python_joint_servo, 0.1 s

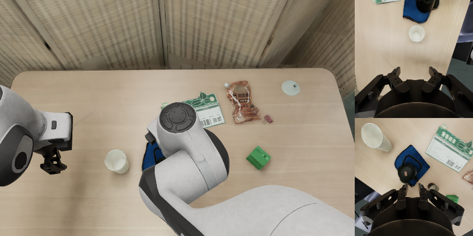R joints 12 -3 18 -144 1 141 -56, 402 -29 161, 0 0 -100, 63 -78 0, 32. L joints -43 -17 51 -144 18 132 34, 440 306 210, 0 0 -100, -100 -8 0, 85. Camera 213 -20 903, 41 -2 -91, -6 -100 -1
right.servo_j([0.203, -0.052, 0.306, -2.517, 0.023, 2.467, -0.978])
right.gripper.move(0.032)
left.servo_j([-0.759, -0.295, 0.889, -2.521, 0.315, 2.311, 0.598])
left.gripper.move(0.085)

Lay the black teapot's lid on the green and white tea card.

right.servo_j([0.220, 0.007, 0.327, -2.475, 0.000, 2.488, -0.928])
left.servo_j([-0.764, -0.292, 0.887, -2.526, 0.313, 2.317, 0.610])
